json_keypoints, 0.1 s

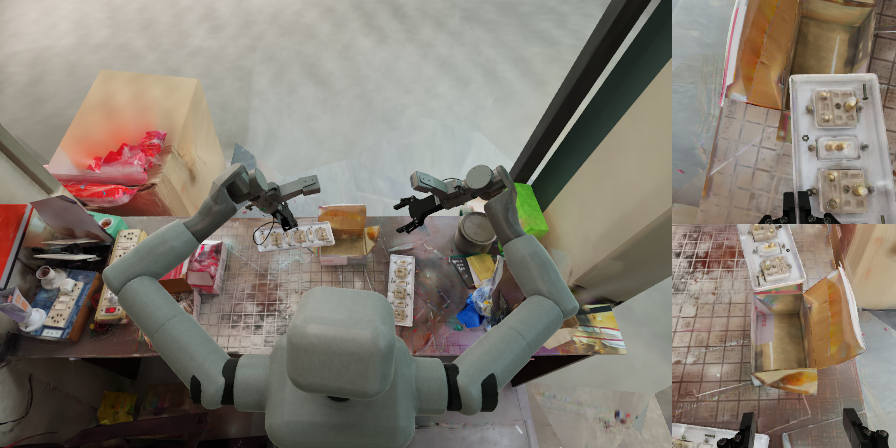R 485 -164 186, -4 75 -66, 100 5 0, 70. L 473 143 161, 11 -35 -93, -96 -28 -1, 2. Camera -122 2 1182, 51 2 -86, 2 -100 0
{"right": {"points": [489.3, -254.1, 264.9, 439.8, -166.4, 185.5, 529.9, -161.7, 185.9]}, "left": {"points": [460.0, 184.9, 272.4, 462.7, 139.7, 160.7, 484.1, 146.0, 160.9]}}

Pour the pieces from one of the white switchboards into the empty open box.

{"right": {"points": [489.3, -254.3, 264.7, 439.9, -166.5, 185.3, 530.0, -161.8, 185.7]}, "left": {"points": [466.8, 168.8, 275.6, 467.4, 129.5, 161.7, 486.8, 134.6, 161.8]}}
